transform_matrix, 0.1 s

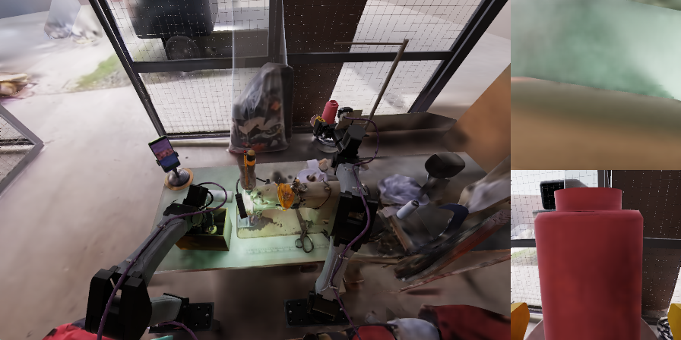R 628 -355 696, 97 16 16, 16 -99 -2, 86. L 310 176 453, 39 3 -92, 7 -100 -1, 28. Camera -59 -34 1196, 64 -1 -77, -3 -100 -2
right matrix: -0.154 0.163 0.975 0.628 -0.042 -0.986 0.158 -0.355 0.987 -0.017 0.159 0.696; gripper: 0.086
left matrix: 0.918 0.066 0.391 0.310 0.057 -0.998 0.034 0.176 0.393 -0.009 -0.920 0.453; gripper: 0.028

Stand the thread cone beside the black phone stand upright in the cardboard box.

right matrix: -0.153 0.163 0.975 0.628 -0.043 -0.986 0.158 -0.355 0.987 -0.018 0.158 0.696; gripper: 0.047
left matrix: 0.918 0.062 0.392 0.309 0.054 -0.998 0.032 0.175 0.394 -0.008 -0.919 0.454; gripper: 0.041
